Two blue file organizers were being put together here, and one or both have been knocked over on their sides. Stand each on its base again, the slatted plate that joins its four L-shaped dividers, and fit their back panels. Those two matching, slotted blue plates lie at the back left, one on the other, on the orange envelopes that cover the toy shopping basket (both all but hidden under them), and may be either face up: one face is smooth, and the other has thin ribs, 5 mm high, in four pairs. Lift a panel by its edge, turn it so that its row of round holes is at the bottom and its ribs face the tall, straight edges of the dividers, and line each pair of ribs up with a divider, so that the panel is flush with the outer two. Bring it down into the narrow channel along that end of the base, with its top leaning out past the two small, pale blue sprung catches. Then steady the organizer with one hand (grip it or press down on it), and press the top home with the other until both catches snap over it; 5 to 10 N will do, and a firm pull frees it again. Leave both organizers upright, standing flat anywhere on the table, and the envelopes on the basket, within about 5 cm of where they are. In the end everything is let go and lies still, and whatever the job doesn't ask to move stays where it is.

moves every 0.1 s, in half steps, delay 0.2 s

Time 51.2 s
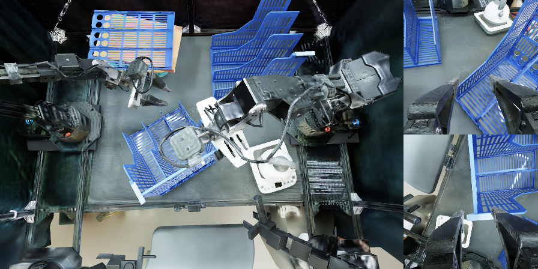C577 R507630271475595480451506587037 L477666325590543496505480402038

L449468618443400487500
L441476609439402487500
L432480601435406488500
L430476598435408488500
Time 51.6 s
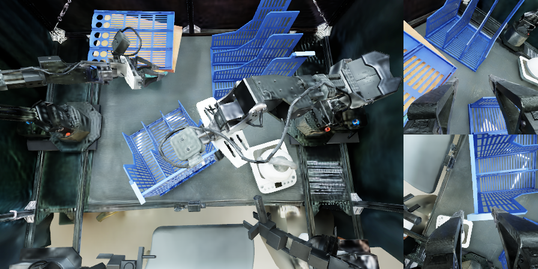C577 R507630271475595479450506587037 L468663348582544537557448437038

L430474588431412483500
L429476579429414480500
L430476568428416475500
L432476559427416474500
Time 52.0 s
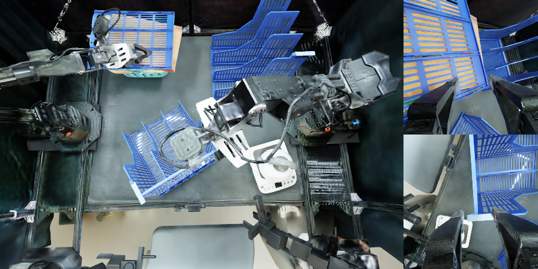C577 R507630271475595479450506586037 L452664365559560555570429502038

L434474552427420471500
L438476547428422468500
L441478545427422464500
L442478542427422464500
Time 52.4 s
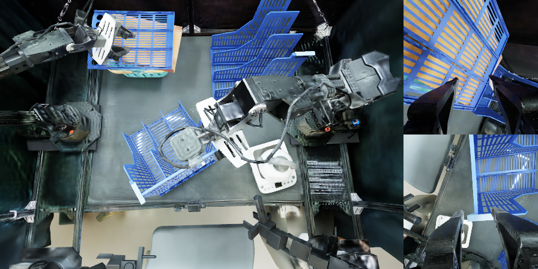C577 R507630271475595479450506586037 L437665374542576549540436565038

L445478540428422461500
L448478537429424460500
L450480536430426457500
L453480537431426456500
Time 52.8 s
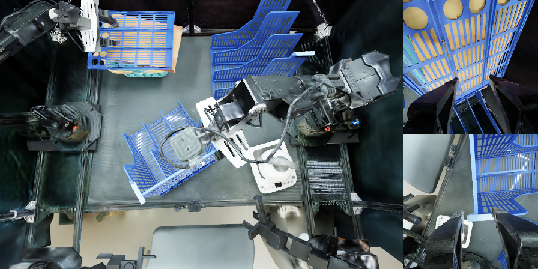C577 R507630271475595479450506586037 L425666378540586531487472595038

L453482537429428453500
L455482537429430450500
L454480538427432447500
L452480540429434445500
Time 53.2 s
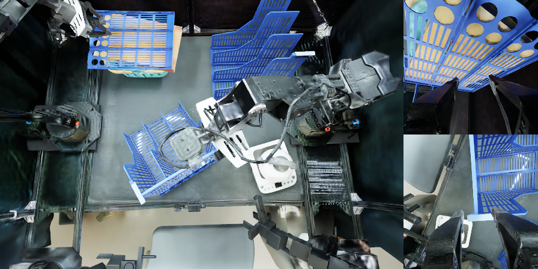C577 R507630271476595479450506586037 L417666380552584513443523579038

L449480539428436441500
L448480540428438438500
L440482543429442433500
L436482544431446429500
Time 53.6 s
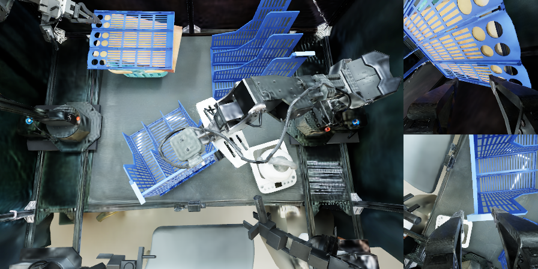C577 R507630271476595479450506586037 L409666384574567503435570529038

L422494546432450426500
L412506546434452422500
L439500532460468448500
L472490515486486473500
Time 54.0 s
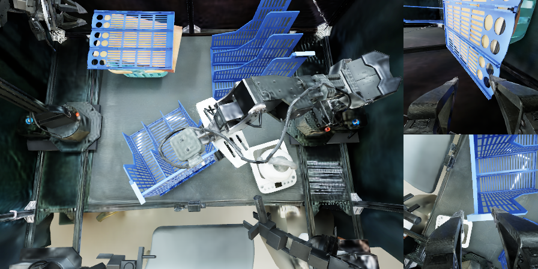C577 R507630271476595479450506586037 L398666391594533508470592473038

L500484503500498490500
L504484499503500493500
L504484499
L503486500
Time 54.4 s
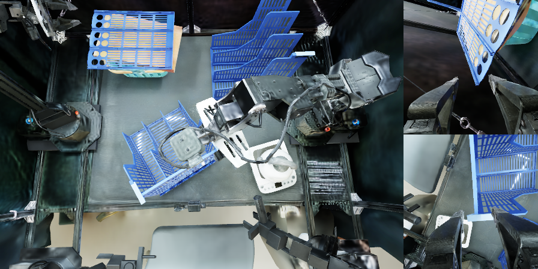C577 R507630271476595479450506586037 L394666393596524512481592465038

L503488500
L503492500
L502494499
L502496499
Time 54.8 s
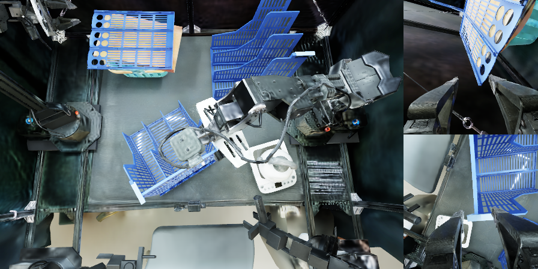C577 R507630271476595479450506586037 L394665393597522512483592465038

L502496499
L500496500
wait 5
L504528502523502488500
L507556503546506474500
L511572502548506468505
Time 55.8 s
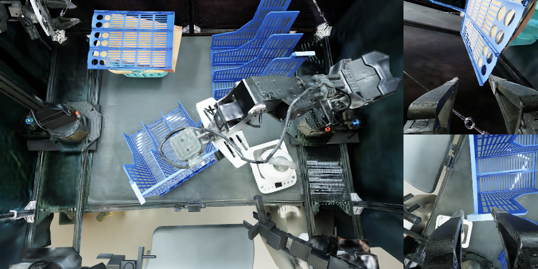C577 R507630271476595479450506586037 L395665393597520513484595472038

L514570502541504468505
L524544502520502480500
L534522503505502489500
L550508504496500495492
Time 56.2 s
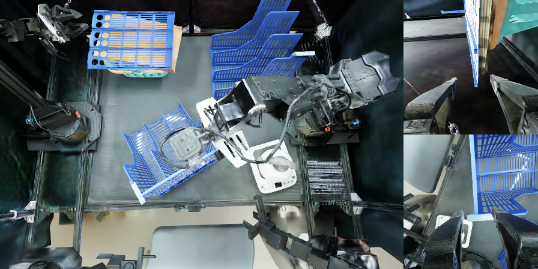C577 R507630271476595479450506586037 L397675394599501513499600501043

L560508504496500498492
L552508504497500500490
L541504502497502500494
L520502500497500500491
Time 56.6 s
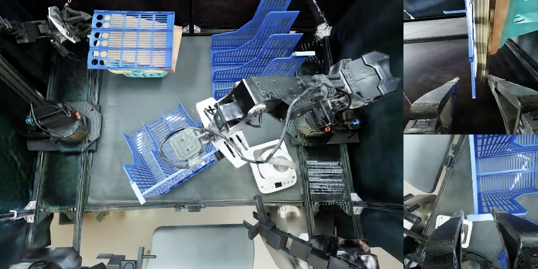C577 R507630271476595479450506586037 L406676395599499513501600501033

L510502500498500501494
L506502498498500501494
L505502496
L505502496497500500494
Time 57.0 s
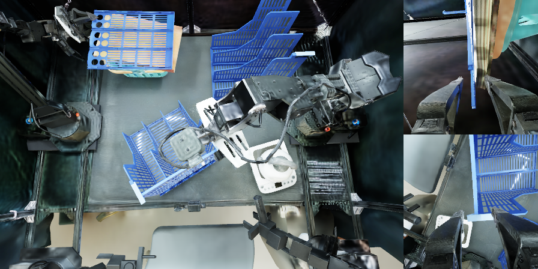C577 R507630271476595479450506586037 L408676396599499513501600501024

L503504498497500500495
L503502498499500498480
L503502498500500500482
L502504496498500501494
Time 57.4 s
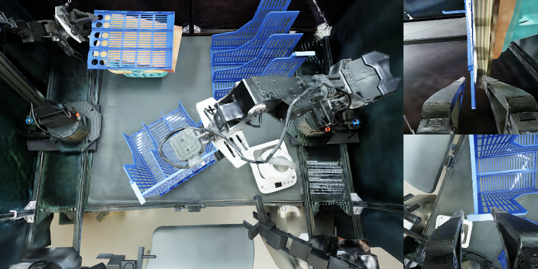C577 R507630271476595479450506586037 L408676396599499513501600500007

hold
hold
hold
hold
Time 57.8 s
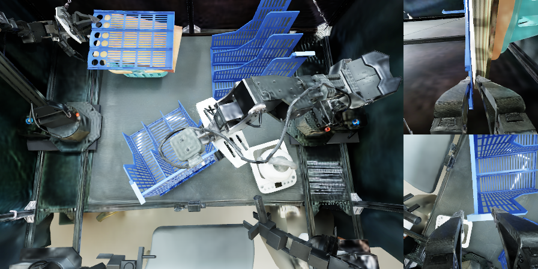C577 R507630271476595479450506586037 L409677396599499513501600500002

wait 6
L500478500
L500454500
L500436503
L500432503
L500452503
L499472506
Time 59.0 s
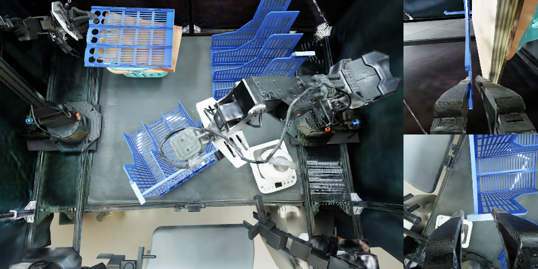C577 R507630271476595479450506586037 L409669395599501512500600499002

L497486507
L496490508
L496490508
L496494508
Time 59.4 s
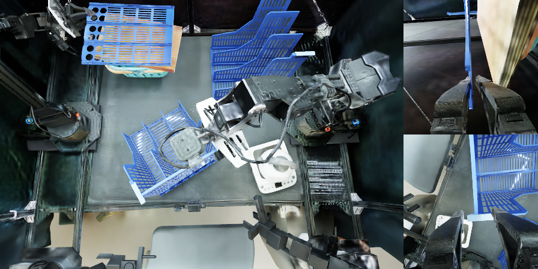C577 R507630271476595479450506586037 L409666394599500512500600499002

L496496505
L498498504
hold
hold
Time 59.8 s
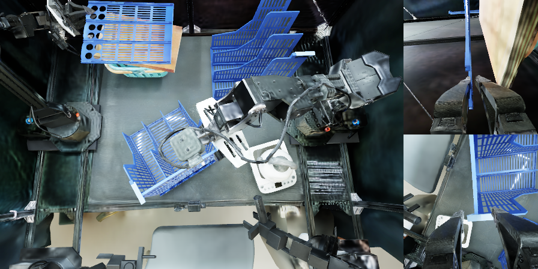C577 R507630271476595479450506586037 L409665395599499512501600500002

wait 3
R500482552487522499500 L522486486503502500499
R504464601474546502500 L547474473504506502499
R499452646465566506500 L566460465502506499499
R499450656461572511500 L572456460499504496499
R503454648462572515500 L568452461497500492499
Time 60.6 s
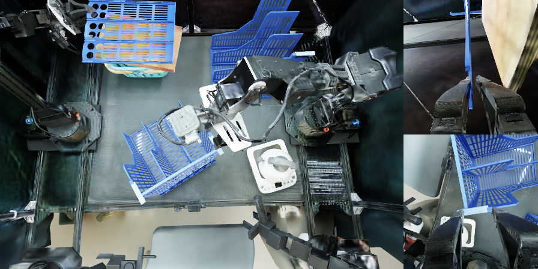C577 R507626288469591473475519595037 L416660392599499510501600502002

R505458644461572518500 L565452463495500489499
R507460646462572520500 L563452464495498486499
R508464647462574523500 L565454463496498484499
R509470649462574525500 L565454463497498485499
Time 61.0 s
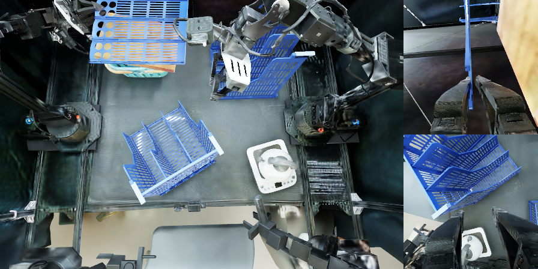C577 R508620310450582472509538592037 L426652387599494510506600501002

R510476648463574527500 L565454463497498485499
R508486652461574528500 L555458467498496487499
R508490652458572530500 L546466472496496488499
R502500654456572534500 L527482483497498492499
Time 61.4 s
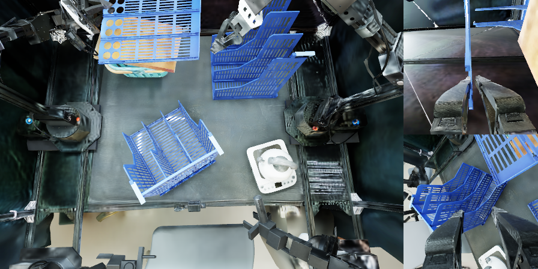C577 R510616335427567483540561569037 L437642381598485511515599501002

R498504657455570537500 L511496492
R497502601470546524500 L502506499
R497502547485520511500 L500508500
R495504506495504504500 L500508500
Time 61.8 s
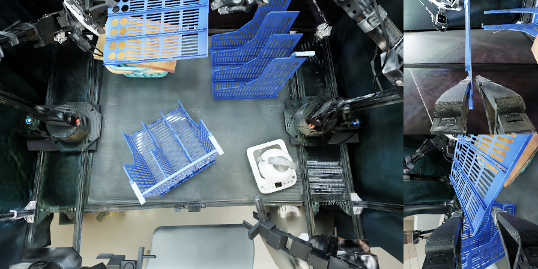C577 R510616359413549502547582533037 L440639379598481511519598501002

R494506502 L500508500
R496506501 L500508500
R496504501 L500506500
R497504500
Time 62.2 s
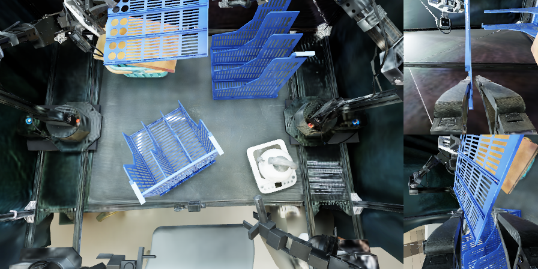C577 R510616360412548503546583531037 L440639379598481512519598500002

hold
R497504500
hold
hold
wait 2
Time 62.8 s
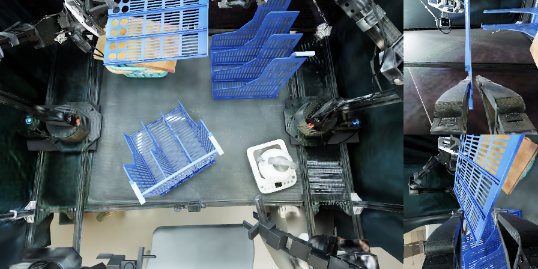C577 R509617359412547502545584529037 L440640379598482512519598500002

R505526496482506516500
R509552491463512531500
R509558496457518536505
R508552504459520535505
R491528504475514523500
R476510505488508511500
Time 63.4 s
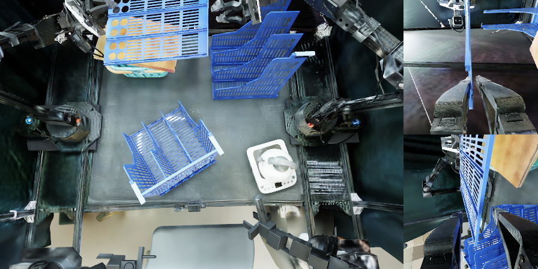C577 R509626357405532500532595508041 L440640379598482512519598500002

R455504503498502504492
R442508498501498502492
R446498500502498503489
R457492502502500503494
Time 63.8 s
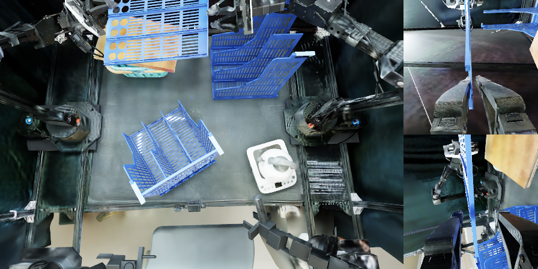C577 R503630358404528502528596500035 L440640379598482512519598500002

R475488503504500502492
R487486502505500504494
R494484502505498504494
R496486501
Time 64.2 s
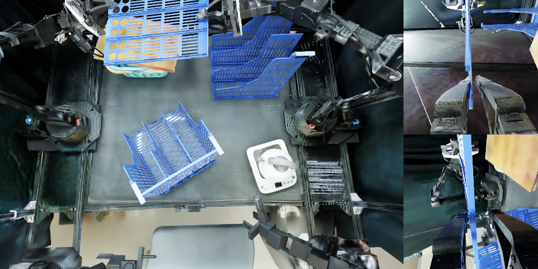C577 R497631358404528502528596500025 L440640379598482512519598500002

R496486501504498502494
R497484500504498502495
R497486500504498502479
R497484500502498503482
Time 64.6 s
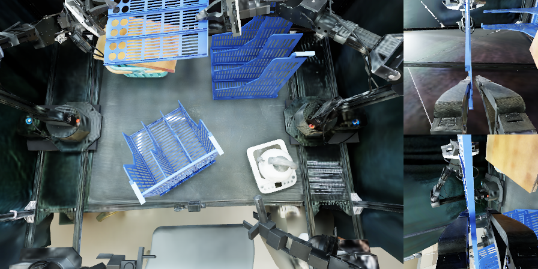C577 R497632358404528502528596501018 L440640379598482512519598500002

R497490500501500502493
R500494500
R500494500
R500496500
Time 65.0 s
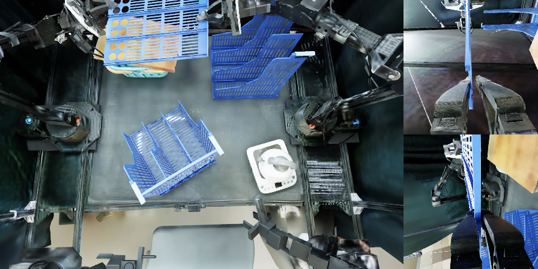C577 R497630358404527502527596502003 L440640379598481512519598500002

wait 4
L499500498500500500520
L497500500500500500520
L492502499500500500532
L487502499500500500519
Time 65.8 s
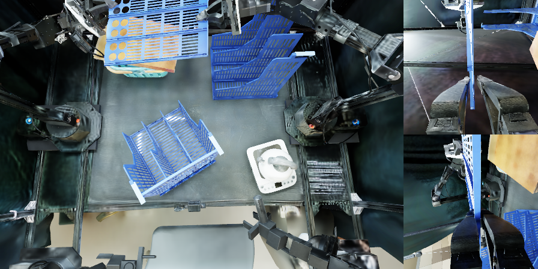C577 R497630358404527502527596502003 L440640379598481512519598500019

L469506495500498500511
L450510496
R515488497508496501498 L443514492505500504500
R532478497516494501498 L443514489512502506500
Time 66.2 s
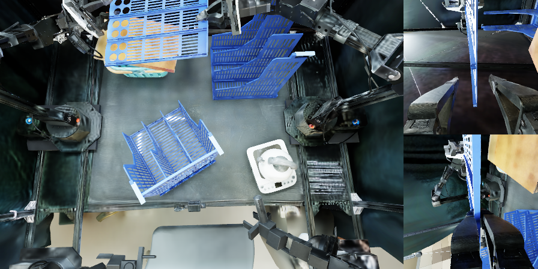C577 R497630358404527502527596502003 L436640378598481512519598500039

R582444488542490500498 L476516488525506514500
R624422484564488496498 L508516487536510519500
R651418480577492487498 L533514488545514522500
R657428475582496480498 L543512488548516522500
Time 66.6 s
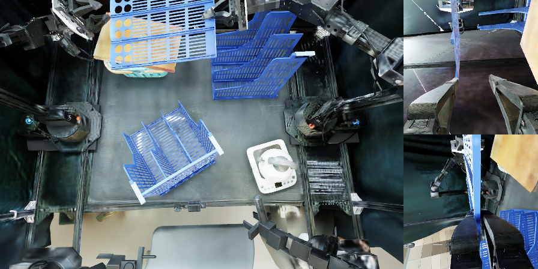C577 R507621355404526501526594524002 L431644376599487507513599511039

R657436478583508472498 L547510490550518521500
R657434485584520469498 L549510492551518520500
R658430490579534465498 L549510492553518519500
R659430491574542466498 L549510492554518517500
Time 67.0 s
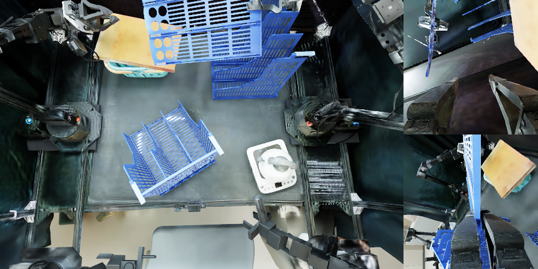C577 R535608351408535518538566565002 L438647375600499495503592539039

R659432491562552470498 L547510493556518516500
R662434492555560473498 L547508493558520515500
R648442487542562477498 L550508494558520512500
R598468496522542486498 L532504497537514507500
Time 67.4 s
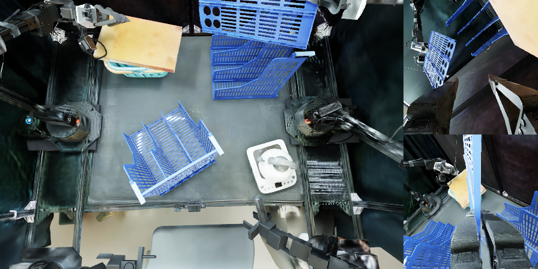C577 R563594347425534557565526571002 L446651373598512486500575566039

R591470489519538492498 L534506495537514507500
R590472484519536492498 L539506496549516507500
R607472484517550493498 L550508494560522508500
R597484484509548496498 L554508493562526507500
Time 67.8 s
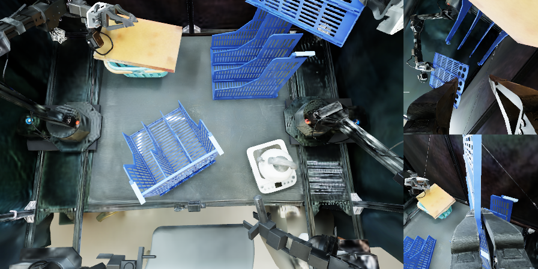C577 R582587342445527579583511555002 L452653373596522481504556583039

R587492484503546498498 L553508494562526507500
R580506484496544501498 L553508494562526504500
R577516487490546503498 L554508493564528503500
R565534495478542504498 L557508493564528500500
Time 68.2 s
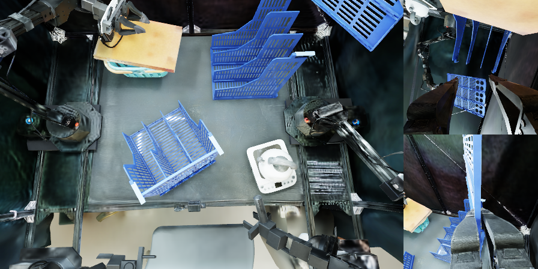C577 R598584335467522592595507532002 L461656372591534476516525596039

R557548503471540504498 L557510493567530501500
R537564520461532504498 L560508494568532498500
R523572528455526503498 L560510494568532498500
R506584545444518501498 L561508493569534497500
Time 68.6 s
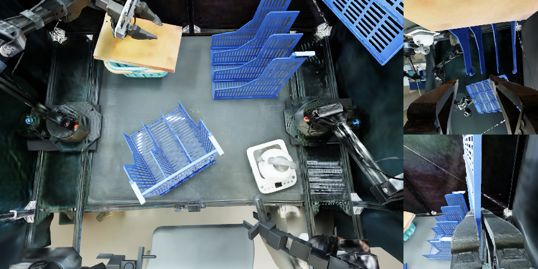C577 R608590331486533593599513510002 L470659372586544474534489593039

R493596562436514500498 L563508494571536496500
R479610577423508496498 L564508493571538493500
R470620581418502495498 L565508495571538493500
R458626592411494493498 L569508492573540492500
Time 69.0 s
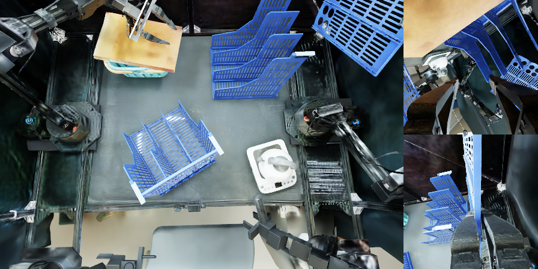C577 R608602335493560580599516497002 L481662371581553474552455573039

R452628594409488490498 L570508494575540491500
R463622599415494492498 L573506492576544489500
R458614589423486492498 L574506493579544490500
R463598576438486493498 L576504492581546489500
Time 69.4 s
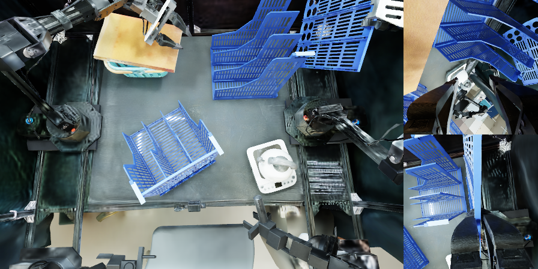C577 R600619348493590542599510496002 L494665369577560478564431534039

R471584565450490492498 L579504493582548488500
R476572559460492492498 L580504491584550486500
R478566558465492493498 L585500491587552484500
R484546543476494495498 L587498491590554484500
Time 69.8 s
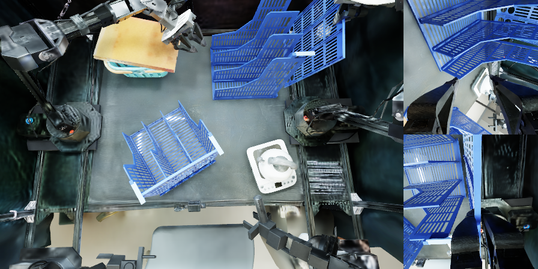C577 R595633360494599512600506500002 L507669365574565483562424481039

R491530529486496498498 L590496492592554483500
R497516512493496497498 L593496492596556483500
R499510506 L597494491600558482500
R501506504 L601494489604560484496
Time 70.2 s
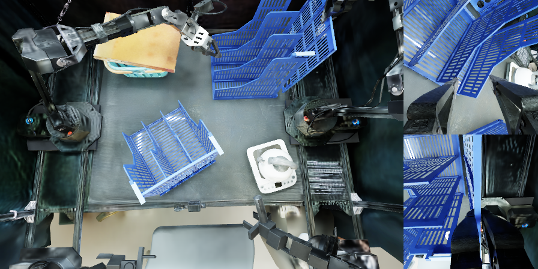C577 R593638365496600501600504503002 L522673361574566492541445428039

R501506504 L604492487609560483500
R502506503 L571480493574538486500
R501504502 L537468500538516487500
L514460512516504491500
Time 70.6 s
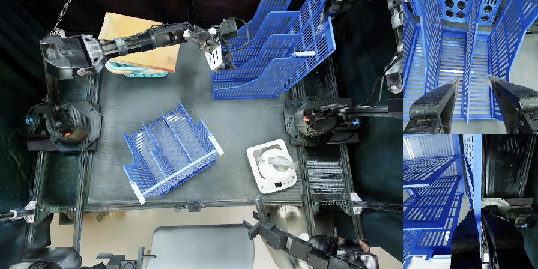C577 R593638366496600501600504503002 L538678354576564501508492401036

L508460521511500492500
L506462518510500493500
L506462518509500491500
L503466515507500493500
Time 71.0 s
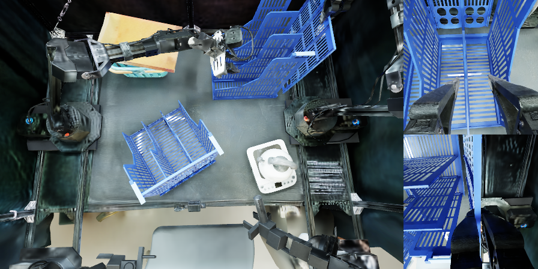C577 R593639366497600501600503503002 L539677354577564502506495400036

L501472512505500494500
L501476504
L501476502
L502484499
